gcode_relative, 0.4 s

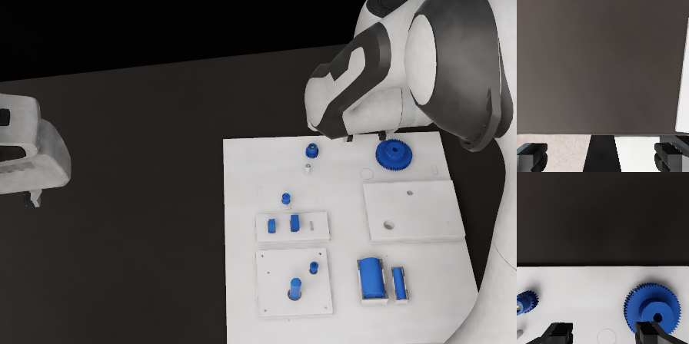R 529 -278 66, 0 -1 -100, -11 -99 1, 46. L 330 244 308, -2 0 -100, -1 -100 0, 78. Camera -112 9 963, 55 -9 -83, -16 -99 0

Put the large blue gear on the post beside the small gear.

T1 G91 G1 X-7.1 Y-34.2 Z-2.5 A0.0 B0.0 C0.0 S45.4
